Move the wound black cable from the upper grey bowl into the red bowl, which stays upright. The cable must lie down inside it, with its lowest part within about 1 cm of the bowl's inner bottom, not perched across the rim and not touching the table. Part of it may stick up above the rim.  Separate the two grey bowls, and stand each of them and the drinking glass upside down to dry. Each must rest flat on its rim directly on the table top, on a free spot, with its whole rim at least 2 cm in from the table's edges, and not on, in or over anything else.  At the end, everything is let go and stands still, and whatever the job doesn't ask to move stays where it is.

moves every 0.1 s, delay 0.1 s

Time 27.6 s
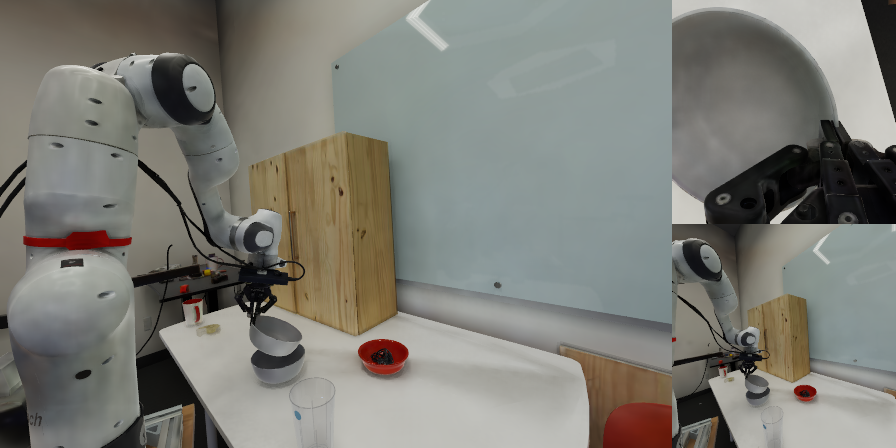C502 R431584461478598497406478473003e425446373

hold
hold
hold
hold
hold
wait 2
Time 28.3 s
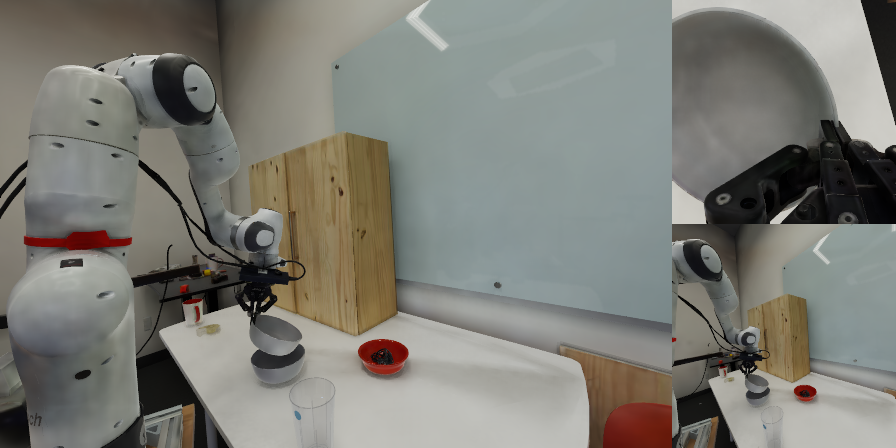C502 R431584462478597497406478473003e425446373

hold
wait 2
R516488496504505505497
R531475493508511510497
R547464488511515514497
R557456483512516514497
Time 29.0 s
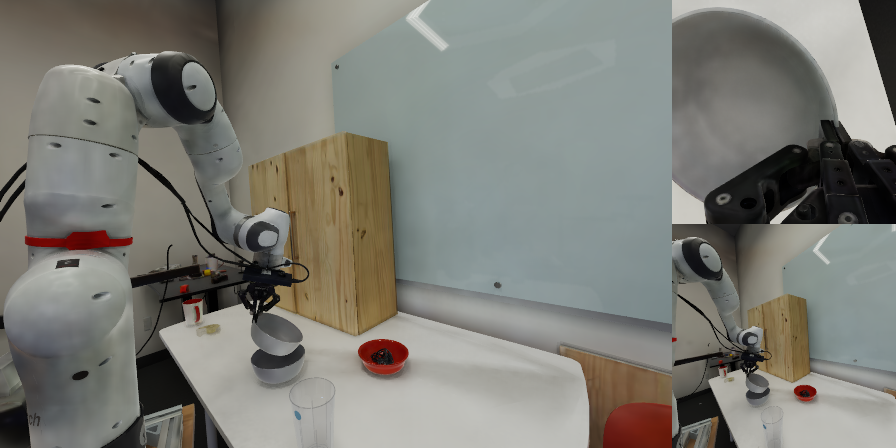C502 R434581462470595503407471478003e425446371

R554458481512515513497
R547461482511514512497
R536469485509512510497
R534475486509511510497
R535478486509512511497
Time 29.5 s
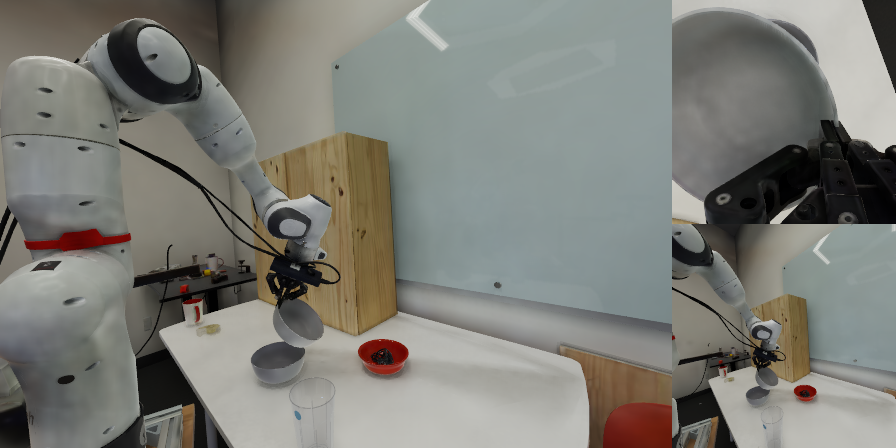C502 R454569458456587523410457491003e425443364

R532482487508511510497
R536485486509512511497
R539487486510512511497
R534491488509511510497
R537493488509511511497
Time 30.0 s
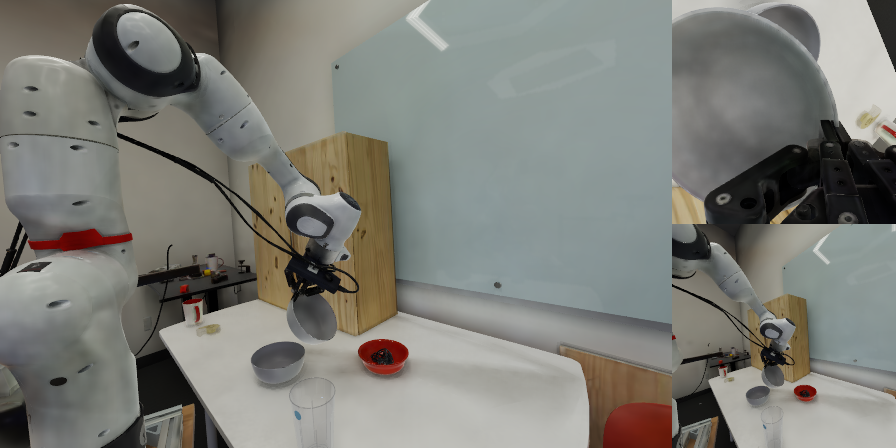C502 R468563453450577540416446499003e428443361

R539495489509512513497
R536496491509511512497
R540497489509511513497
R542497488510512513497
R538498490509511512497
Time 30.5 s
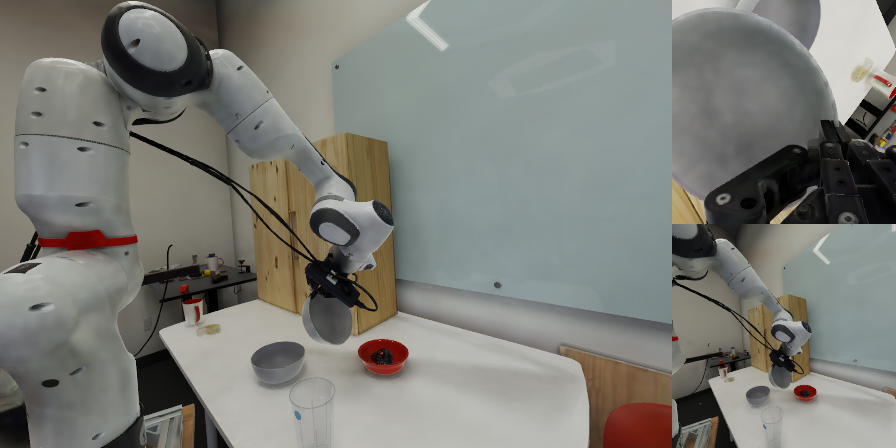C502 R481560449447564555425434505003e436445360

R540498489509511512497
R541498488509512513497
R537498489509511512497
R540498488509511512497
R542498486510512513497
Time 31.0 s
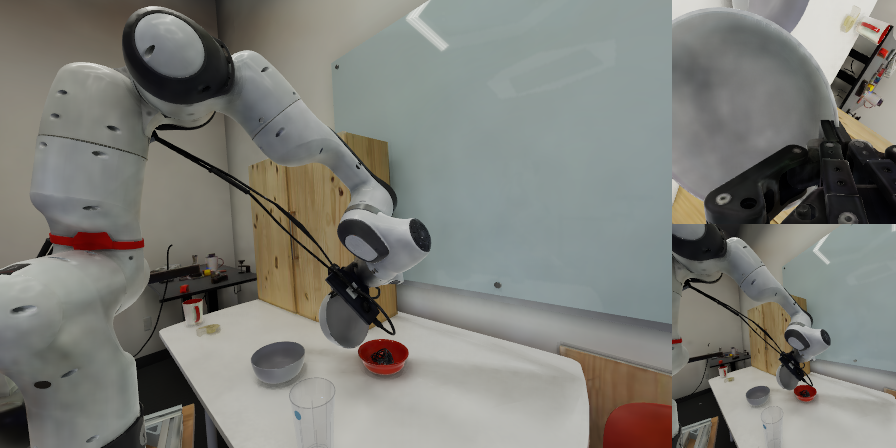C502 R496558444448549570437423507003e446449358

R539498488509510512497
R541499486509511513497
R543500485509512513497
R539500487508511513497
R540500485509511514497
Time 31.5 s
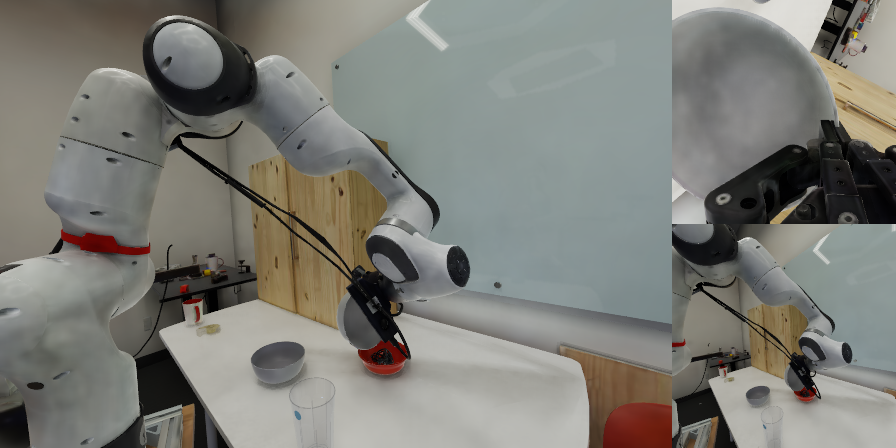C502 R511557439454533583449414506003e457455355

R542500485509512515497
R539500486508511514497
R540504485508511515497
R541506484508511516497
R538507485507511515497
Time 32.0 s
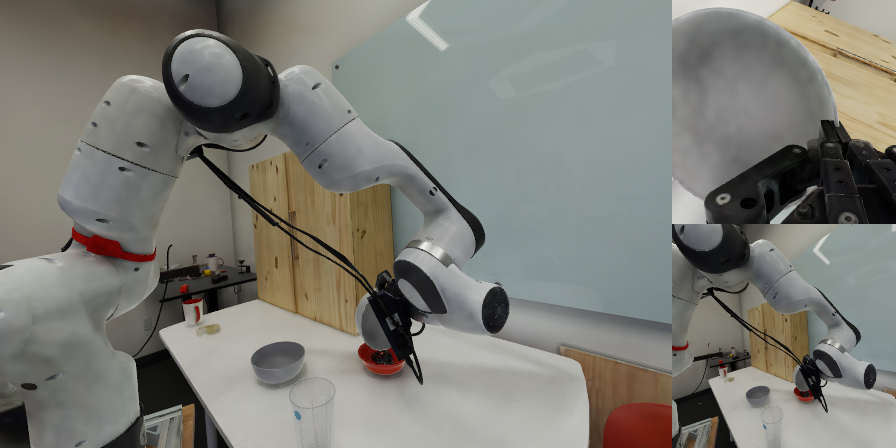C502 R526556433464517592461408502003e466462351

R539513484508511515497
R539518484508511515497
R538520484508510515497
R538526484508510515497
R537530484508509515497
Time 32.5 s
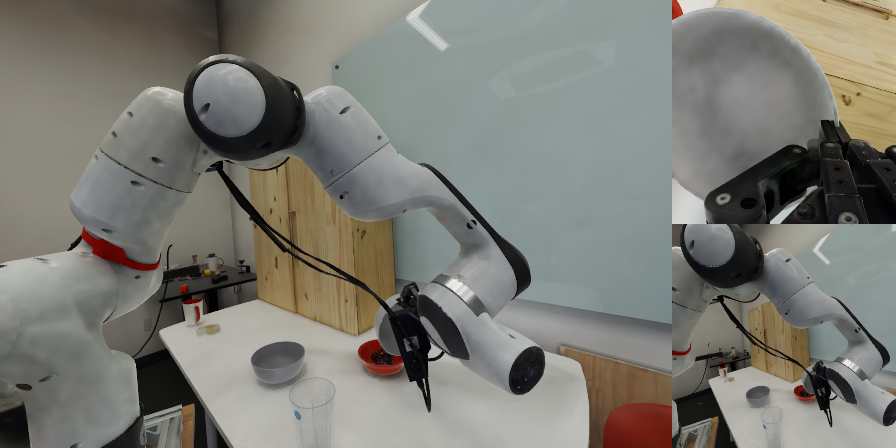C502 R541560427477502597475403496003e475471347

R536533485508509515497
R527527489506506512497
R526528489507506512497
R528529489507506513497
R531531487507508514497
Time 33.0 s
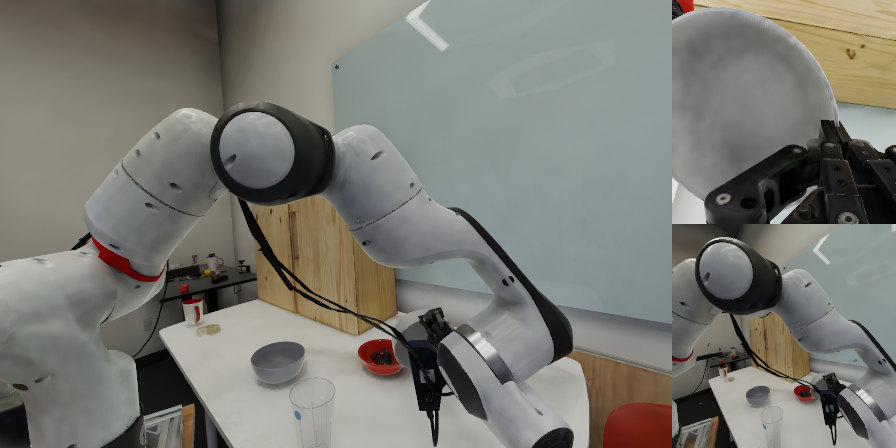C502 R553570421490491599486402490003e484484343

R525526490506506512497
R523530490506505511497
R522533491507505511497
R518528494506504509497
R512529496504502507497
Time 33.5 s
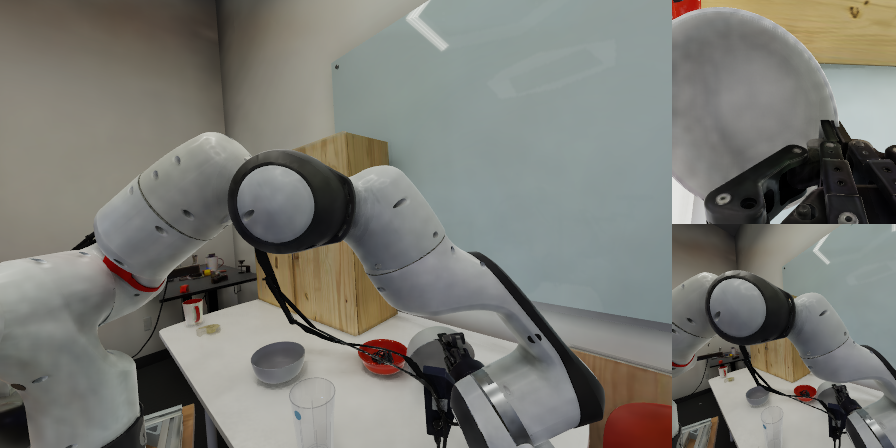C502 R562581417501484599494401484003e489496340

R506528498503500506497
R502524495501499505497
R500520493499498505497
R499517490498498504497
R498514489498498504497
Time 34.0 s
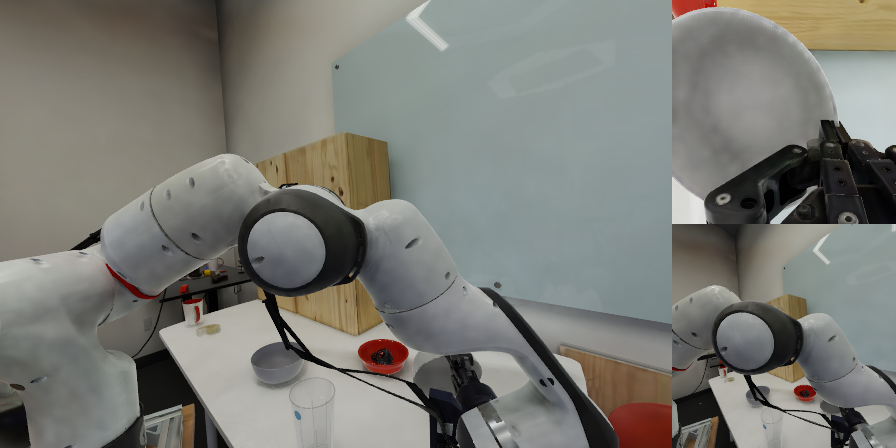C502 R565589414504482598496402482003e491505338

R496514489497497504497
R494513492497497504497
R493515493496496504497
R492517493496496504497
R491519492495496504497
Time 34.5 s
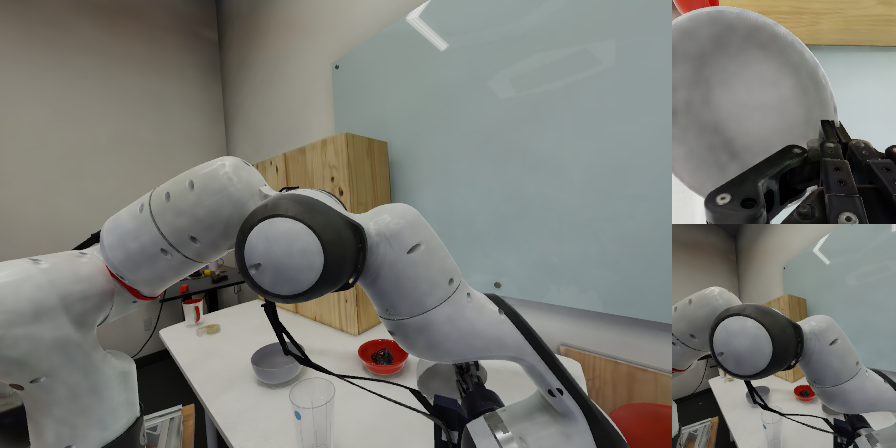C502 R566590412506482598496402482003e491506337

R491521491495496504497
R490521493495496504497
R490521494495496504497
R490521495495496504497
R490521496495496504497
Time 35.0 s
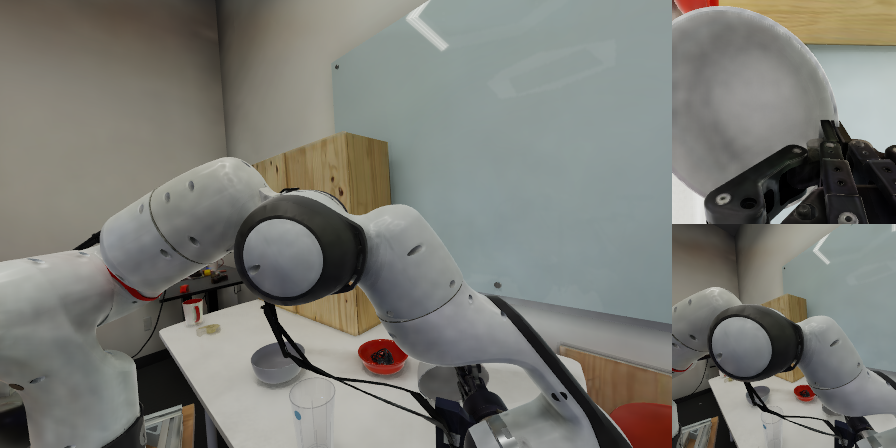C502 R567590410506481598495402482003e491507337

R490520496494496504497
R490520497494496504497
R490520497495496504497
R490520497495496504497
R490520497495496504497
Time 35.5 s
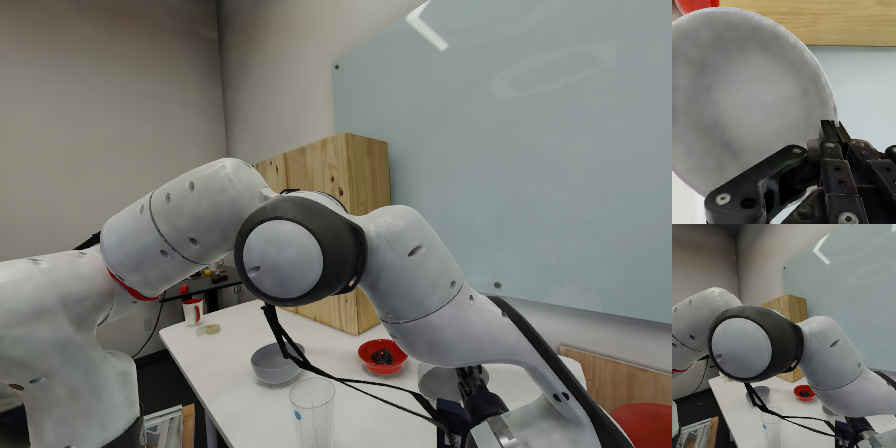C502 R567590410505482598496402482004e491507337

R490520498495497504497
R494518484492497504514
R499516471489497504511
R499517469486497504511
R500512476486498504500
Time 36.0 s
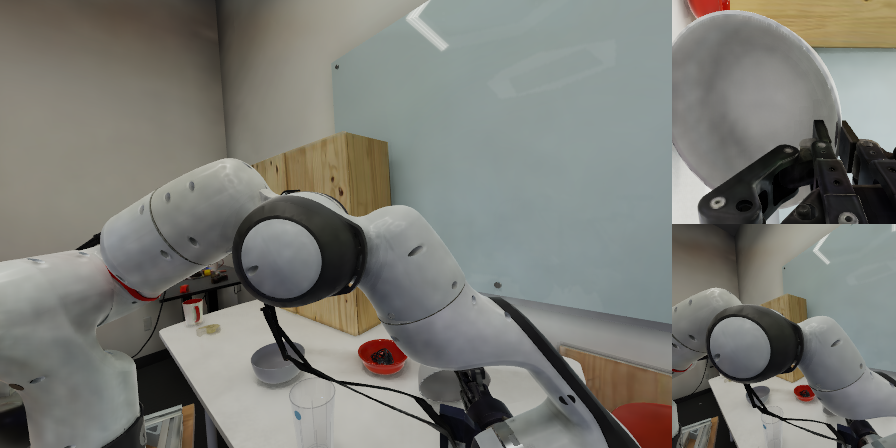C502 R567593406504486599497401486014e491507336

R498507486485498503500
R496504493484498503500
R494504493483498503509
R492506491482498504509
R490510490481499504519
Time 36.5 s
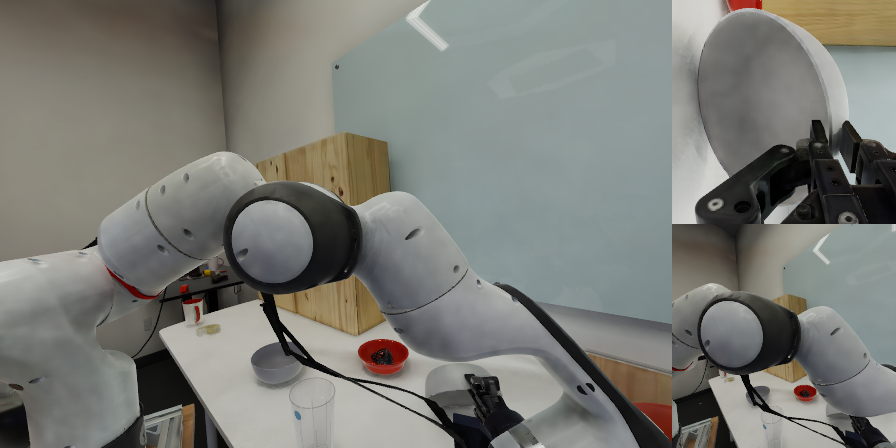C502 R569596398504499600497400499020e490504335

R489511491481499504512
R489513493482499504525
R489515495482499504516
R489517499483499504532
R489519501484499503524
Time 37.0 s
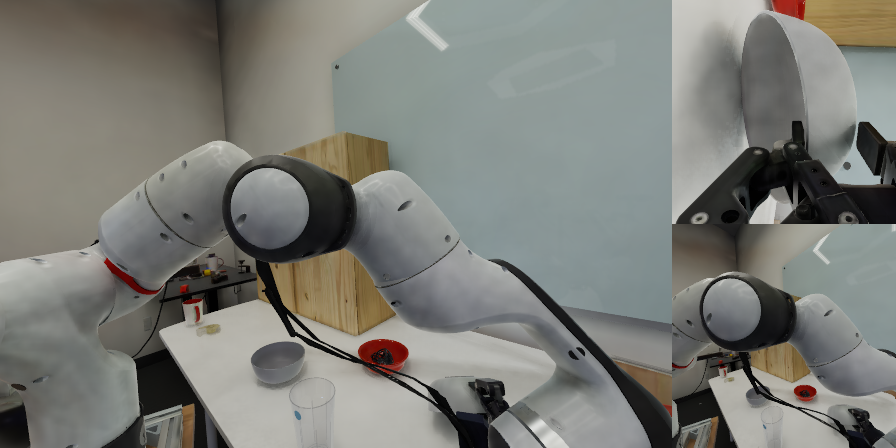C502 R569602394503517598498402517048e489499338

R489522500485500503531
R489524498485500503522
R489523495486500503517
R490520493488499503508
R490517490487499503500
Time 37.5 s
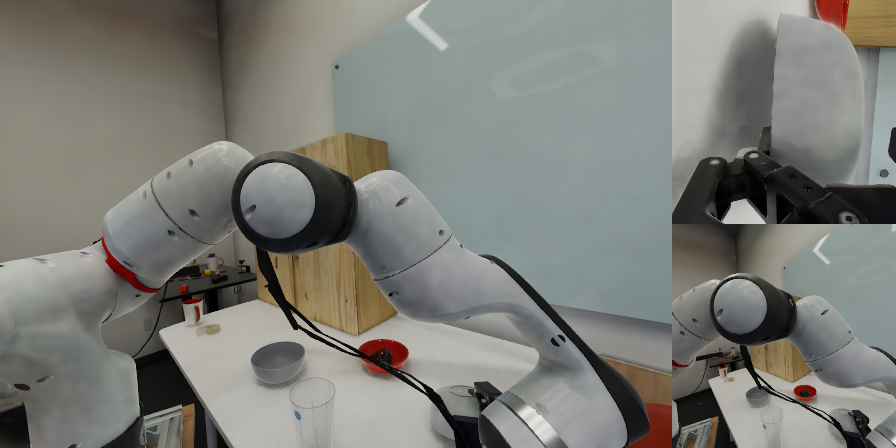C502 R568611393504531595499405531086e489498342

R491517486485499503500
R492513482484500503500
R491508479485500503500
R491501475487500503500
R490496472490500503500
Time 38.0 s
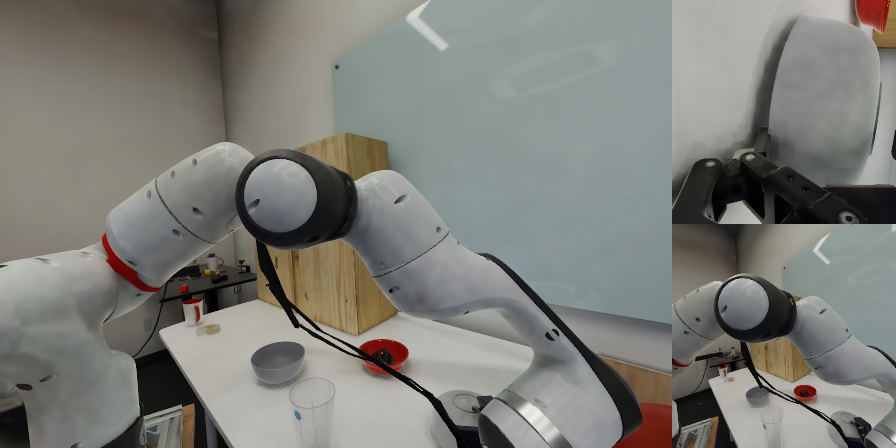C502 R568617387503543590499410543087e489497343

R490490469492500503500
R490486467494501503500
R489472469496501503500
R488458471498500503500
R487441475499500503500
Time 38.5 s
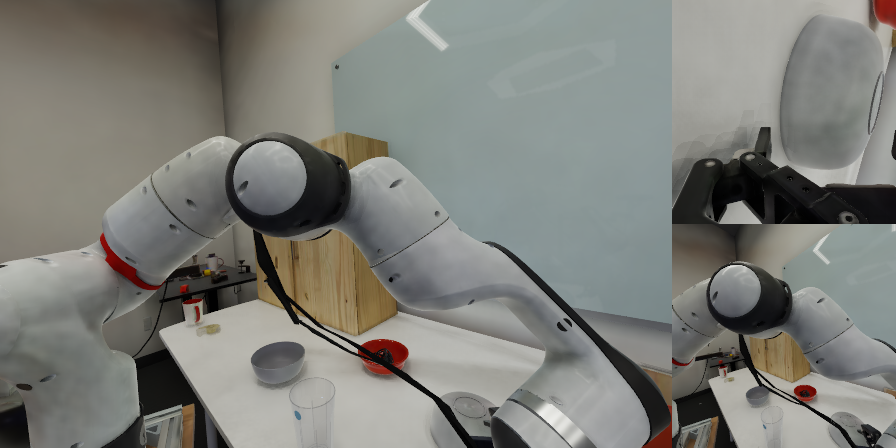C502 R569615376503549587499413550087e488494342

R487430479499500503500
R486444488499500503500
R485462495499500503500
R483481501499500503500
R483493503500500504500
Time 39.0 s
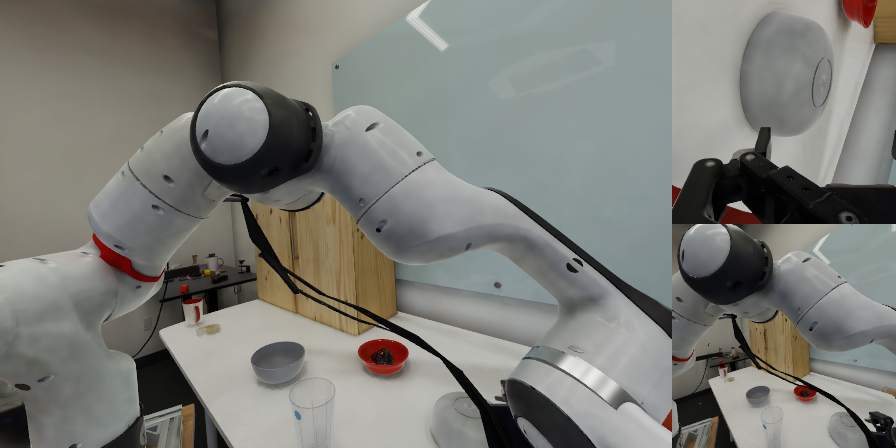C502 R570598369504550587499413550087e483484339

R484497503500500504500
R486497503499500503500
R490494503
R494493502
R498494502
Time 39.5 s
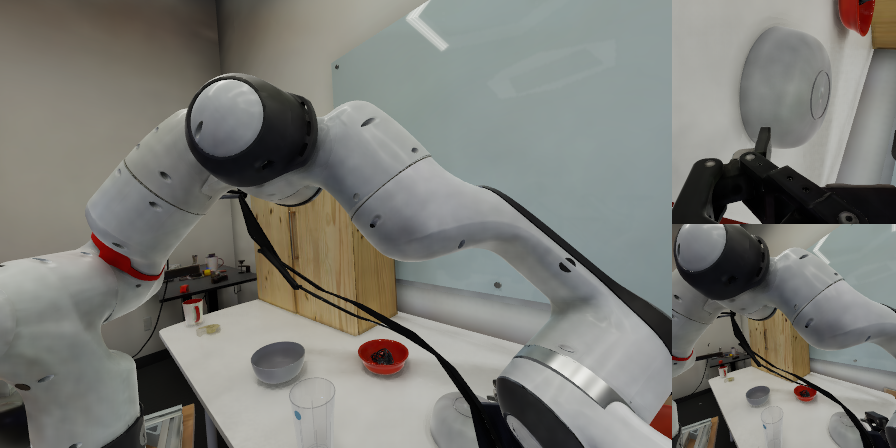C502 R566598369502550587501413550087e482482339

R500497501
hold
R501504499
R502505498
R502505498
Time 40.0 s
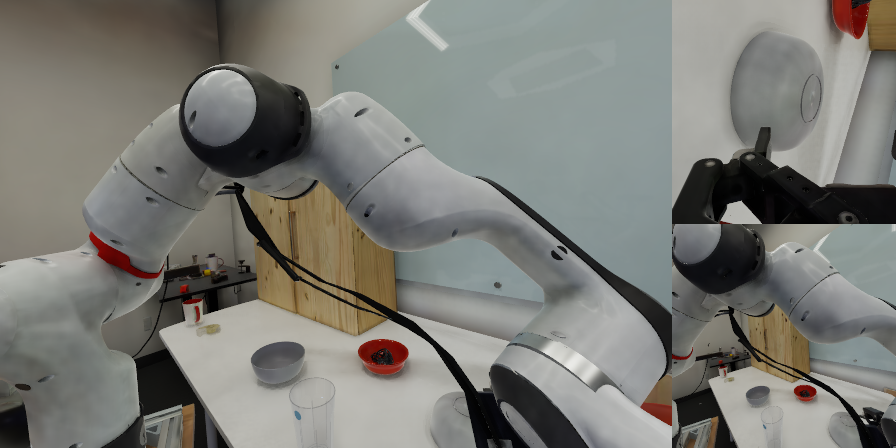C502 R565595370502550587502413550087e481479340

R503504499
R503503500
R502502500
R502502500
R502502500
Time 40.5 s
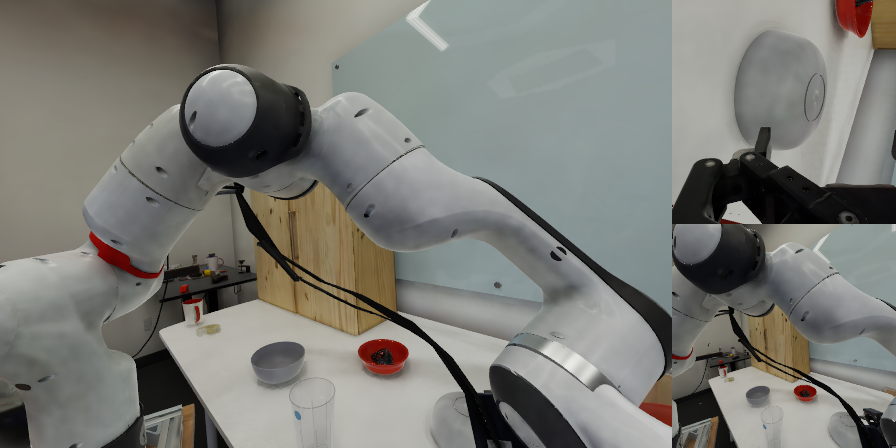C502 R565596370502551586502414551087e481479340

R502502500
R502502500
R502502500
R502502500
R502501500
R502501500
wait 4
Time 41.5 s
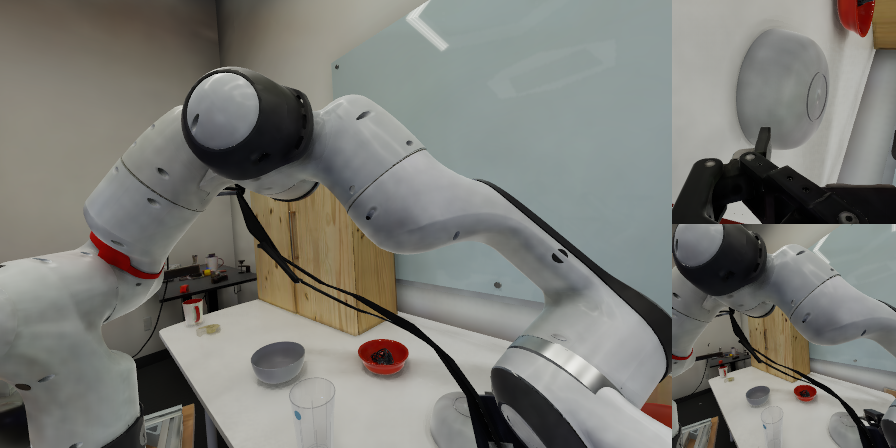C502 R565597370502551586502414551087e481480340

hold
R490495511498501501460
R481491521495502502460
R471487531492504503460
R471484529492504503460
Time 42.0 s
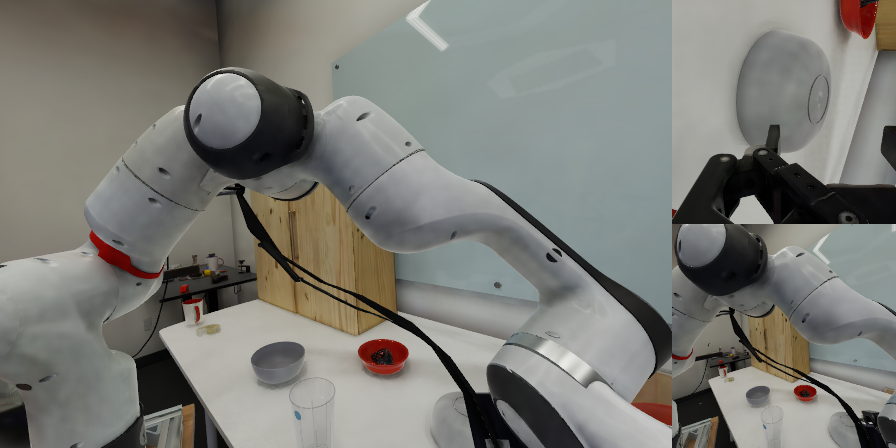C502 R564598372502553585502415553071e481479342

R467479531492506503465
R464477531492507504475
R459477532491508504484
R464480525493508504493
R463482527493508503500
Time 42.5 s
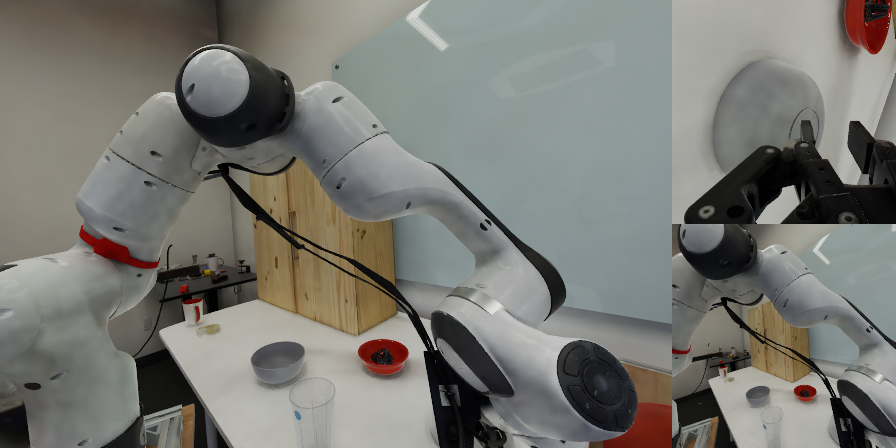C502 R556595384502562578505422562032e473468350

R461485528493508504500
R458487531492508504500
R464488525493507503500
R463488527493507503500
R462489527493508503500
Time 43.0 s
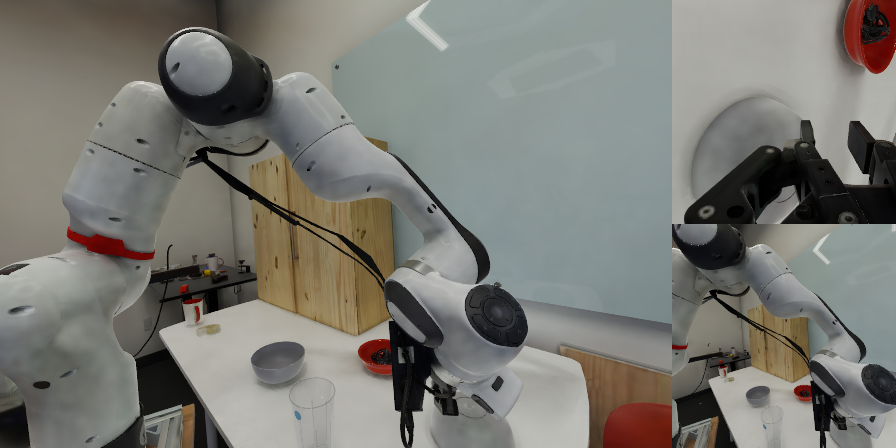C502 R546593395503570571511429570032e463460355

R459491530492508504500
R464491524493507503500
R463491525493507503500
R463491525493508503500
R460492528492508504500
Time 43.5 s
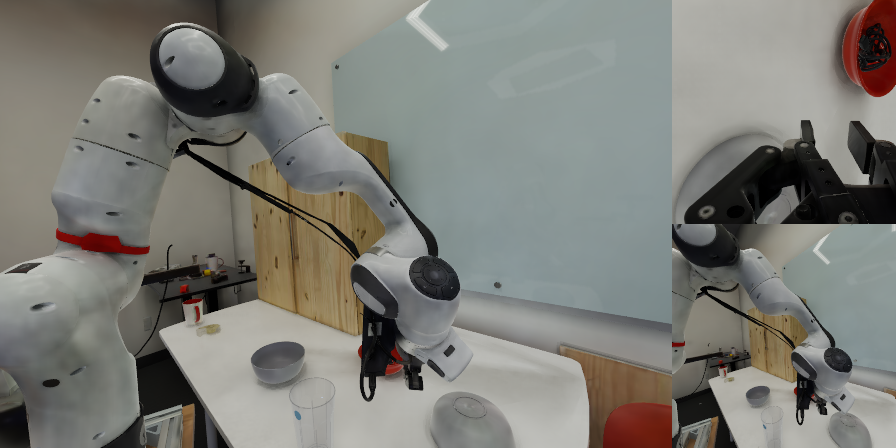C502 R536592406504577564516437576032e455454360

R465493521493507503500
R464493523493507503500
R463493523492507503500
R460493526491508504500
R465493520493506503500
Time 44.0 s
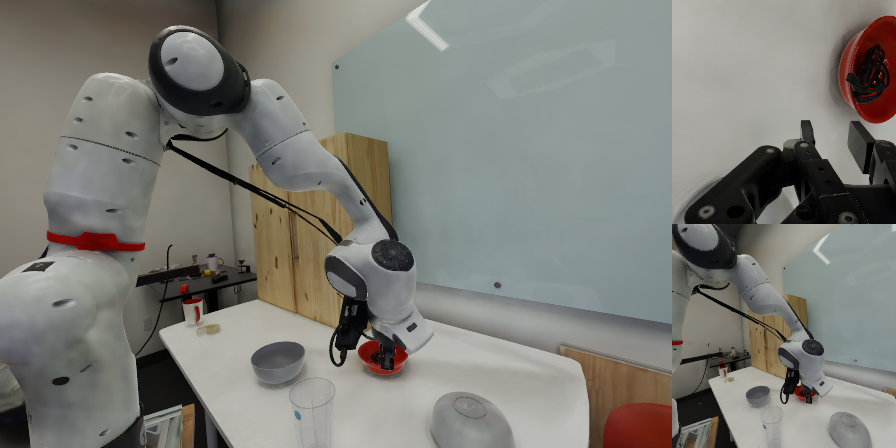C502 R526592418505583555522445581032e449451364

R464494520492506503500
R463495519491506503500
R461495521490506503500
R466495516492505503500
R465495518492505503500
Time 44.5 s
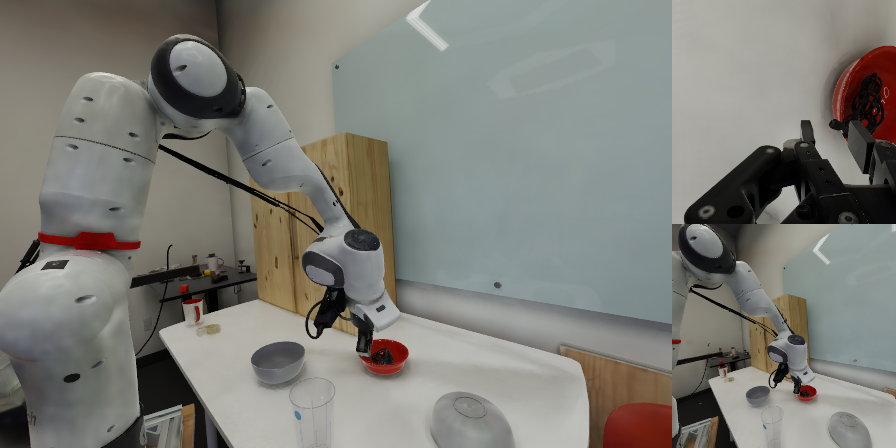C502 R516592430505588547528454584032e443450368

R465495518491505503500
R463496521490506503500
R468496516492505502500
R467496518492505502500
R466496518491506503500
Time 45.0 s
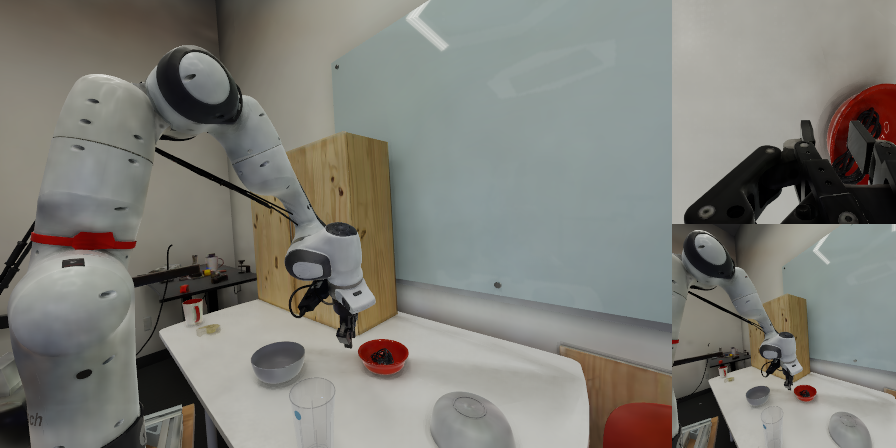C502 R505592441504593537533464587032e439450372

R464496520490506503500
R471496514492506502500
R470497515492506502500
R470497517492506503500
R468498521490507503500
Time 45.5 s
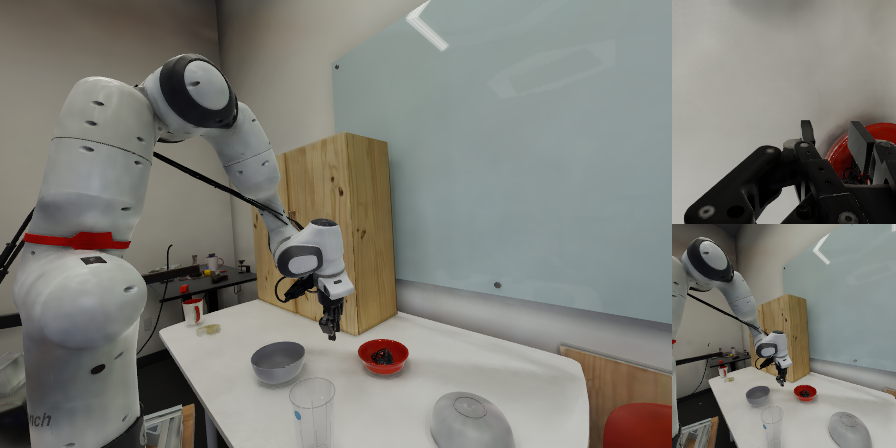C502 R494591452503596527537474589032e435450376

R473498517492506504500
R473500519491506504500
R473503520490506505500
R471505524488506505500
R477505520490505504500
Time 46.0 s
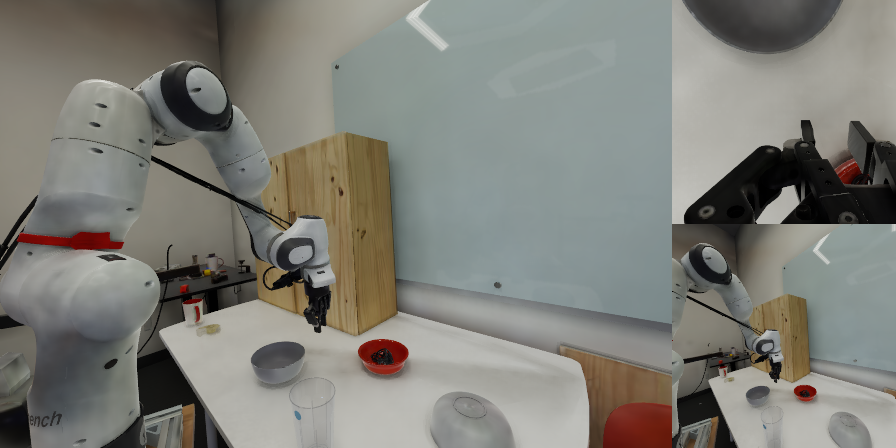C502 R483590461501598519542483589032e431450380

R477508522490505504500
R477510522488506504500
R474512525487507504500
R480510520489506503500
R479512522488506503500
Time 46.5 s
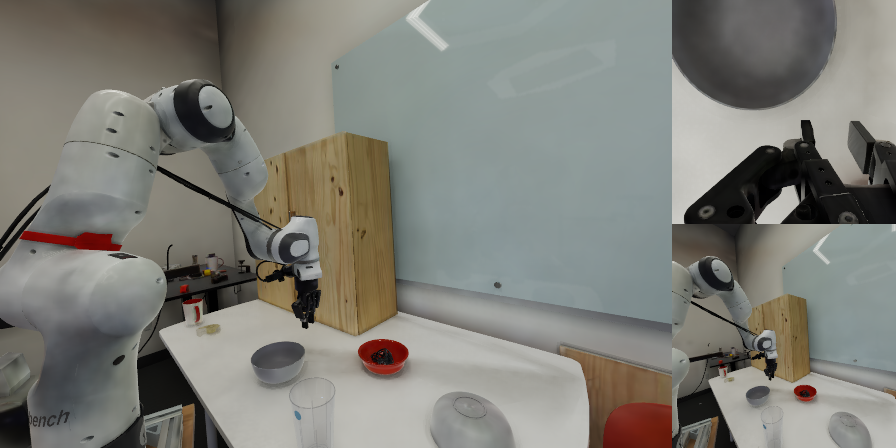C502 R473591472497600508547494588032e429453387

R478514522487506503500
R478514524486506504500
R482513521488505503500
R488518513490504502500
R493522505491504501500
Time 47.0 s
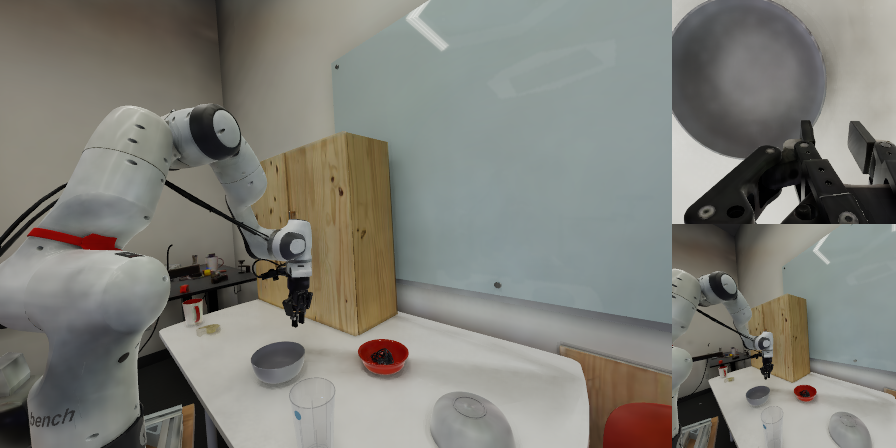C502 R463595482493600497551506586032e428459396

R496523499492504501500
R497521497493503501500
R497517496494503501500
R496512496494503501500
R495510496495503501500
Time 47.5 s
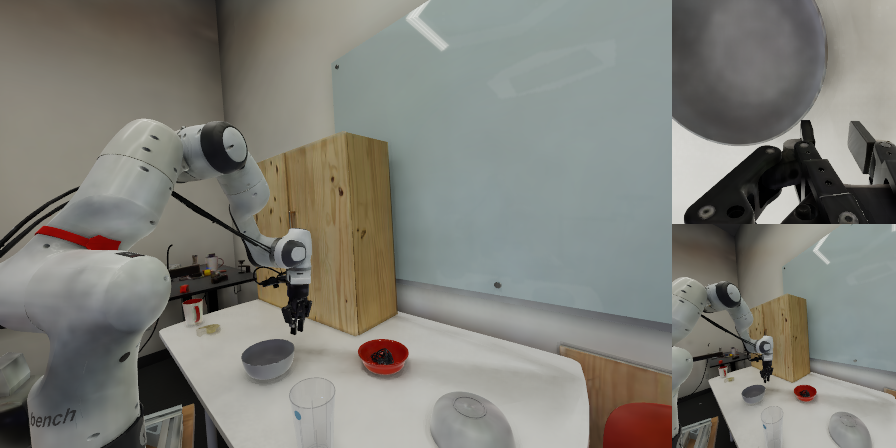C502 R462603484492599492553511584032e428465403

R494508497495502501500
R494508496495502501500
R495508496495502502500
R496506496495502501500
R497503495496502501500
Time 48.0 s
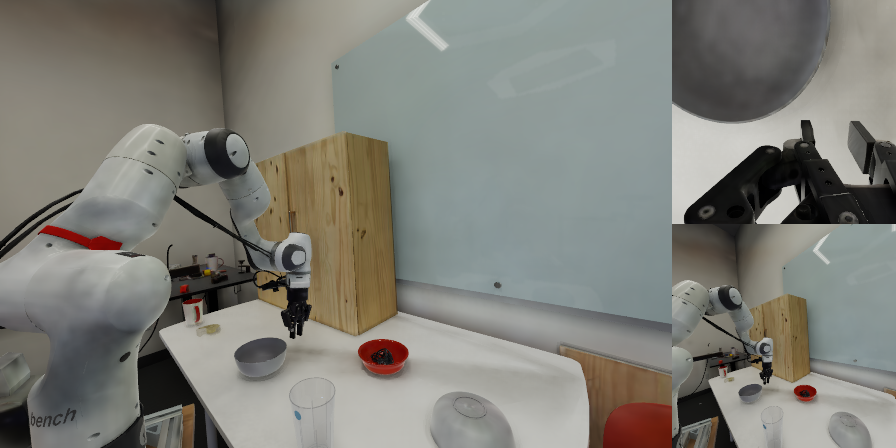C502 R461606484492599490553513584032e428468405

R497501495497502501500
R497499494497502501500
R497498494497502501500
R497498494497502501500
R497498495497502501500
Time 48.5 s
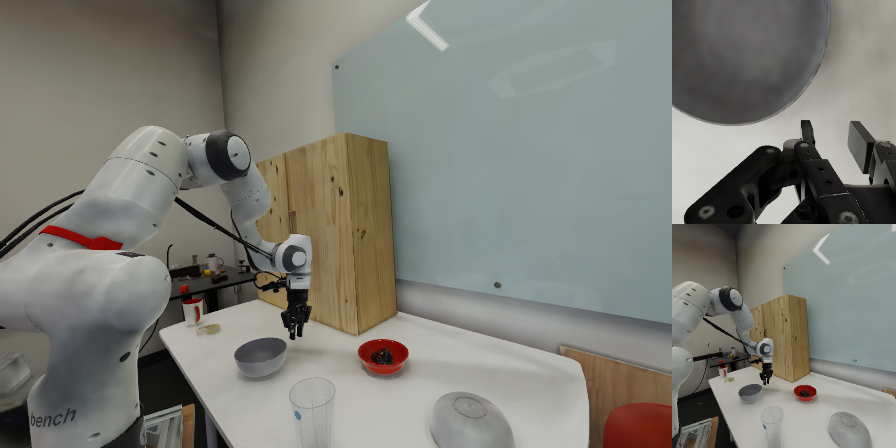C502 R461607484491599489554514583032e429468406

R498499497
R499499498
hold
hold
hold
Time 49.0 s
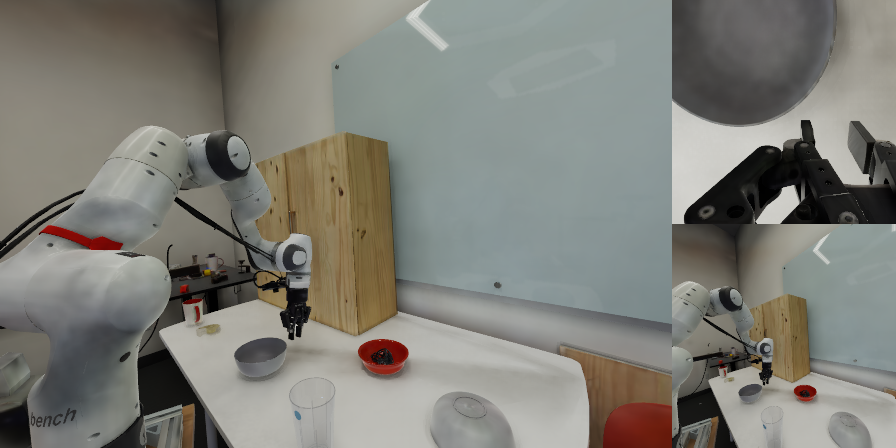C502 R460607483490599487555516582032e429468406

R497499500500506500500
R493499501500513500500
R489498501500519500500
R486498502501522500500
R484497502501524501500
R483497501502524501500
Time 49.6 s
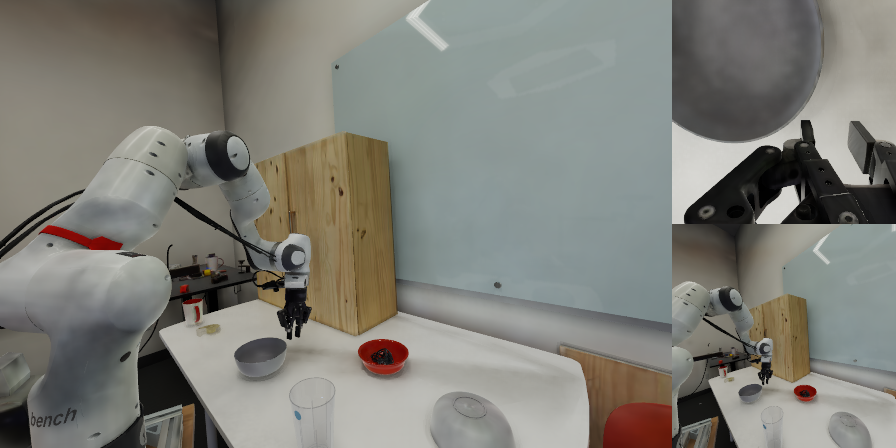C502 R458607484490599487569517571032e428468406

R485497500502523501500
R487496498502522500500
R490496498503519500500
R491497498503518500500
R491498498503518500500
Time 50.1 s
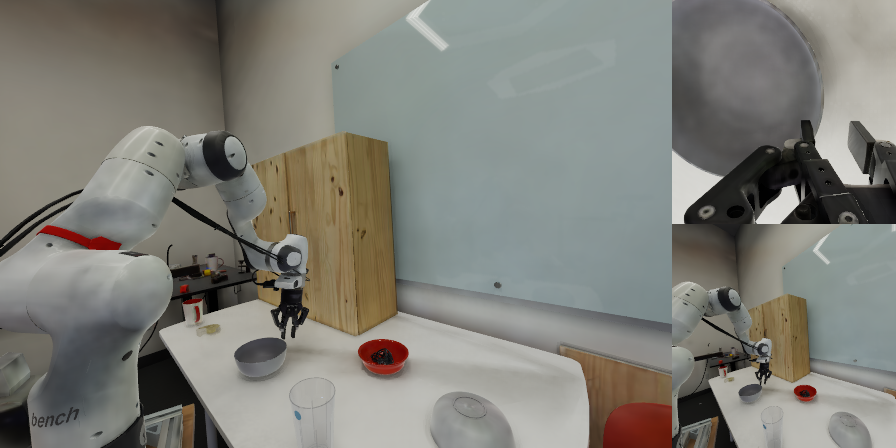C502 R453607485487598488584518551032e426468406

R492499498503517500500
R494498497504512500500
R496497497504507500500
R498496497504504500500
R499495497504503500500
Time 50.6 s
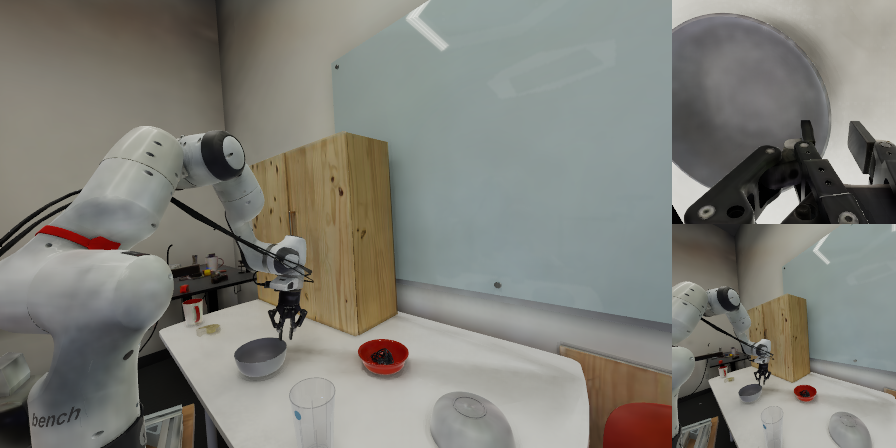C502 R451608485485598490591517539032e425468406

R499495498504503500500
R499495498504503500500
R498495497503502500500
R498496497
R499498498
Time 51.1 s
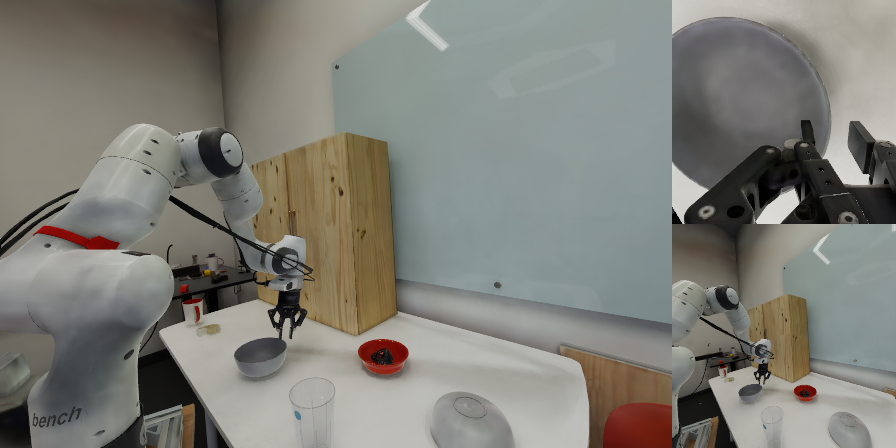C502 R451607485485599493592516536032e424467405

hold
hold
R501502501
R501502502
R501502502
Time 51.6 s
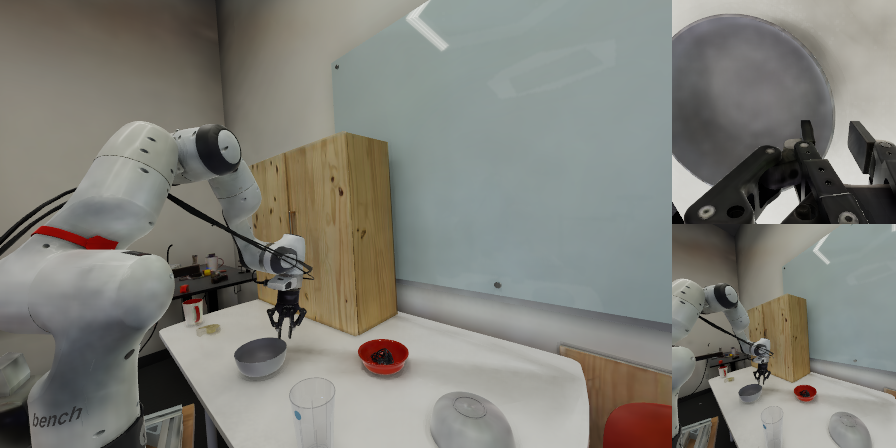C502 R451607484485599494592516536032e424466404

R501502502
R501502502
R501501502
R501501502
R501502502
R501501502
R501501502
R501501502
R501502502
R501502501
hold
